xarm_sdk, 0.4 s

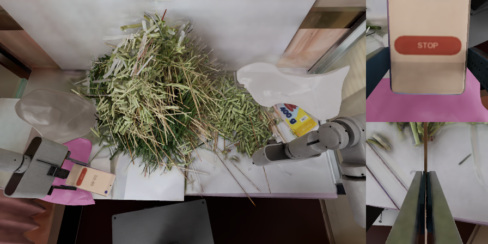R 393 -480 77, 0 9 -100, -4 -100 -9, 1. L 451 179 112, -13 -26 -96, -91 41 1, 76. Base. Camera 332 -197 776, 35 -3 -94, -16 -99 -3
right.set_servo_cartesian([392.5, -479.6, 77.2, -175.0, 0.2, -2.4])
right.set_gripper_position(6)
left.set_servo_cartesian([450.9, 178.9, 112.3, 179.5, -17.0, -113.9])
left.set_gripper_position(685)
base.move(0.0, 0.0, 0.0)

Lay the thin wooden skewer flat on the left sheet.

right.set_servo_cartesian([358.1, -352.6, 128.2, -174.0, -4.0, 37.9])
right.set_gripper_position(0)
left.set_servo_cartesian([451.0, 178.9, 112.4, 179.5, -17.0, -113.8])
left.set_gripper_position(580)
base.move(0.0, 0.0, 0.3)
